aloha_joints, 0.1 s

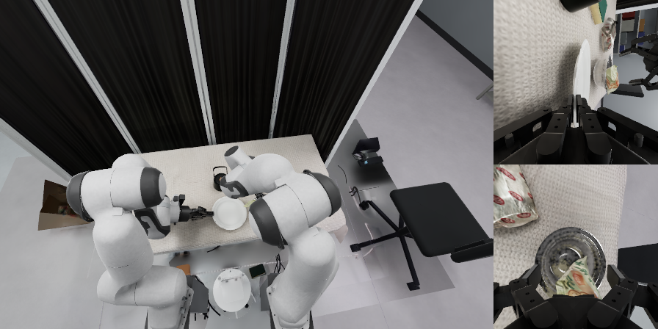R joints 42 12 -20 -136 -17 122 60, 394 -155 101, -25 -44 -86, -90 -24 38, 85. L joints -3 20 11 -155 -90 112 40, 336 104 50, 14 -89 -43, 5 -43 90, 4. Camera -81 -47 1133, 55 -3 -84, -2 -100 2
[-0.051, 0.356, 0.184, -2.706, -1.567, 1.951, 0.701, 0.05, 0.736, 0.216, -0.347, -2.365, -0.290, 2.125, 1.045, 1.00]

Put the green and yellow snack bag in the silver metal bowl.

[-0.117, 0.338, 0.158, -2.714, -1.623, 2.088, 0.671, 0.00, 0.711, 0.037, -0.361, -2.549, -0.271, 2.314, 0.966, 1.00]
